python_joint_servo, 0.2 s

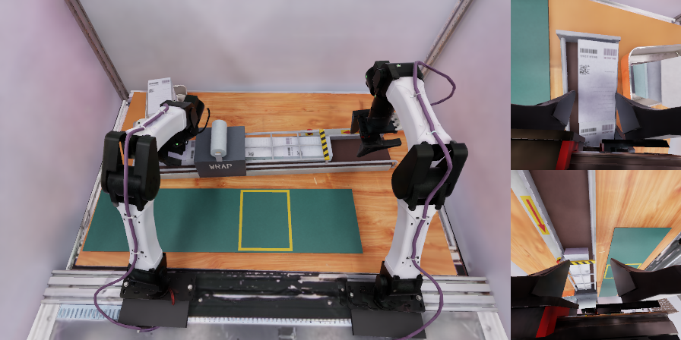R joints 5 124 124 -90 6 90, 410 -255 148, -2 -10 -99, -100 -8 2, 85. L joints -8 118 89 -60 -45 -106, 410 344 72, 10 70 -71, 98 6 20, 85. Camera -111 20 855, 50 4 -86, 5 -100 -2
right.servo_j([0.079, 2.170, 2.162, -1.569, 0.100, 1.568])
right.gripper.move(0.085)
left.servo_j([-0.146, 2.056, 1.556, -1.053, -0.788, -1.849])
left.gripper.move(0.085)

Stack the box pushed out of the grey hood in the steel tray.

right.gripper.move(0.086)
left.servo_j([-0.141, 2.058, 1.566, -1.048, -0.783, -1.836])
left.gripper.move(0.086)
